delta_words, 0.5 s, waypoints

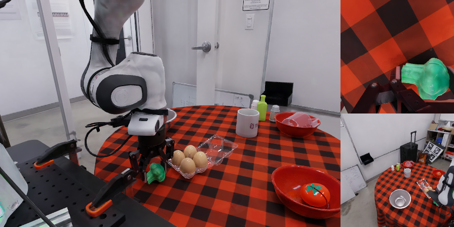R -58 398 539, 0 100 0, 82 0 58, 63. Camera 416, -1 36 93, 100 3 0

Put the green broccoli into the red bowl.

R left 2 up 26 near 3 tipaway 0 close 40
